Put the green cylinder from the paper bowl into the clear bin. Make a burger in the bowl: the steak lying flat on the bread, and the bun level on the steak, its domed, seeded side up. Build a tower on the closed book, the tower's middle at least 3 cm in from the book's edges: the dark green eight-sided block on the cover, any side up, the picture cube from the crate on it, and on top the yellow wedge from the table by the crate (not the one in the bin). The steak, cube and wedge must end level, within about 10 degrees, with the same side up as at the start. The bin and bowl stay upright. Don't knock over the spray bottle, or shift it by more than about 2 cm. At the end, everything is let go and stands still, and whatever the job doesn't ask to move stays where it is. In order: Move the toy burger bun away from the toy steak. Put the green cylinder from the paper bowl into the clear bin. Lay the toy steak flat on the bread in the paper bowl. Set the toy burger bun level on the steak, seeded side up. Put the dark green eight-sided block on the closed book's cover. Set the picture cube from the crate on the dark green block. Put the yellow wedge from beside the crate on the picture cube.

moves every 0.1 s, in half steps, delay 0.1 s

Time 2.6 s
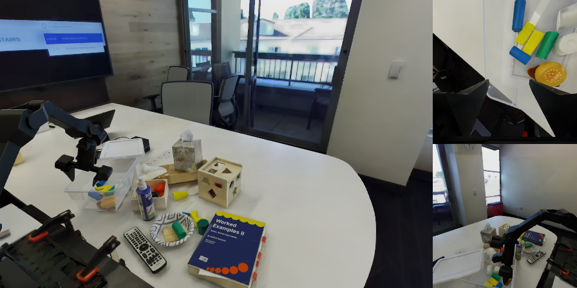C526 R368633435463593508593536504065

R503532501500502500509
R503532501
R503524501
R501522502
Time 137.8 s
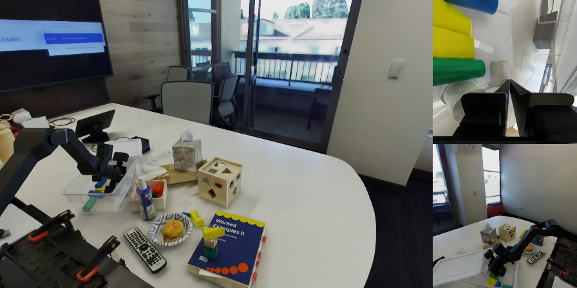C526 R395648471512566575515425564000

R498502496
hold
hold
R500488500
R500476500
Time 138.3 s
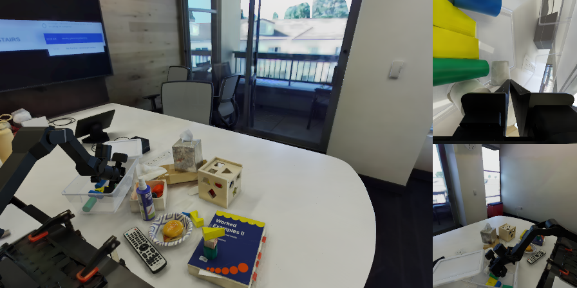C526 R394648469512566575515425564000

R499482498
R497474499503500501530
R496468496503500501530
R497466495502500499524
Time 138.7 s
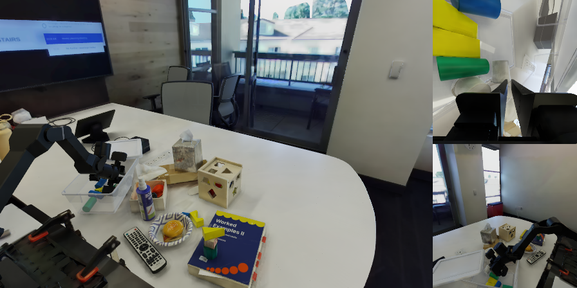C526 R394646468512567573515426565017

R497466495
R496466493
R496472496
R496474496502500499540
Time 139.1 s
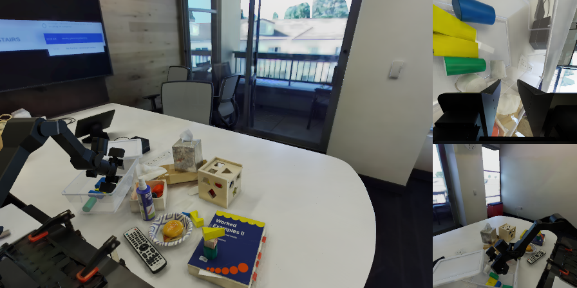C526 R393641466511567574515426565029

R496470493502500499540
R495468489503502501540
R496468491503500501522
R498480496500500500509
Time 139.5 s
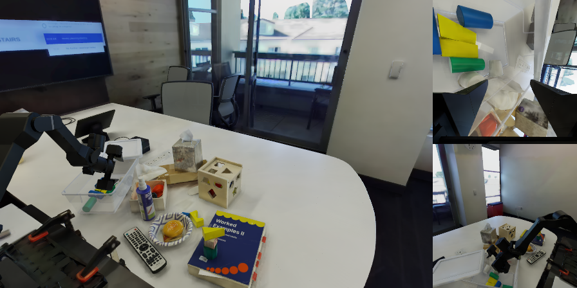C526 R392636464512567574515425565077

R501490502
R500494504
R500492504
R500492504
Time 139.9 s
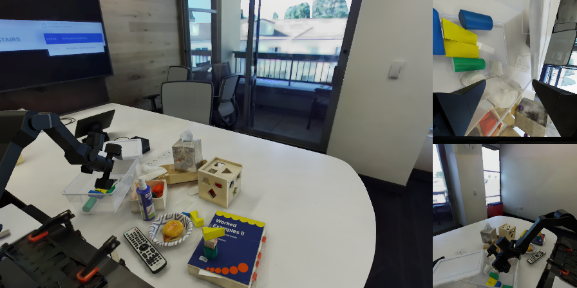C526 R392635464512567573515426565085

R499494503
R499492503
R501496502
hold
hold
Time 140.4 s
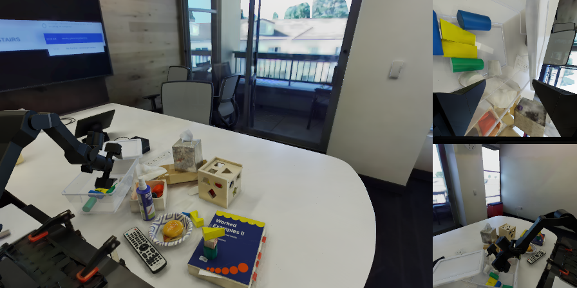C526 R392634464512567574515425565085

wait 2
R501482497
R501436493
R499384480
R499352462
R499350449
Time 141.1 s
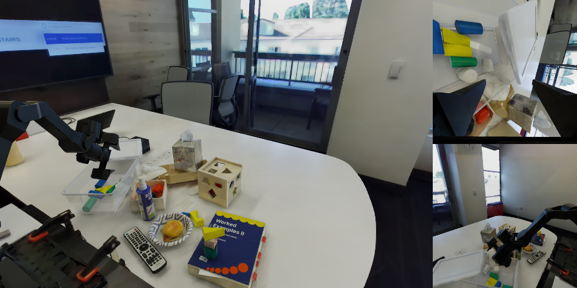C526 R392618462512566574515425565085

R498376445
R499424458
R499470480
R499496494
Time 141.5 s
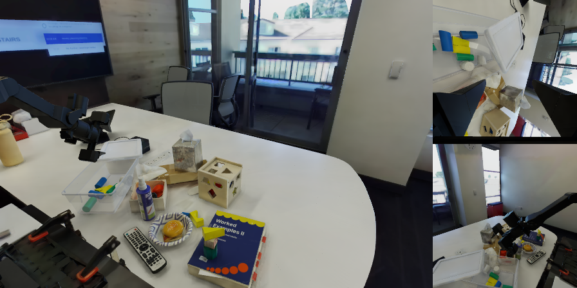C526 R392596454512566574515425564085

R499504498
hold
hold
hold
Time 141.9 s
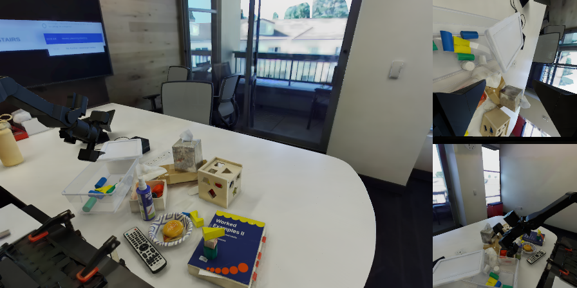C526 R392596453512566574515425565085

hold
hold
hold
hold
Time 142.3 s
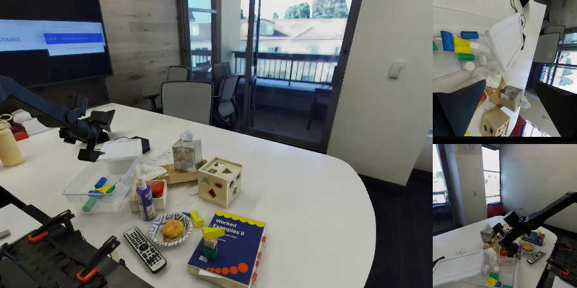C526 R392596453511566574515425565085

hold
hold
hold
hold
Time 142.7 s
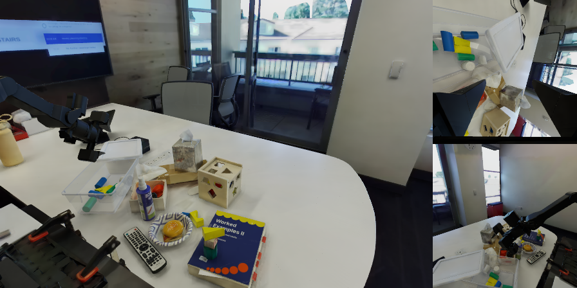C526 R392596453511566574515425565085

done
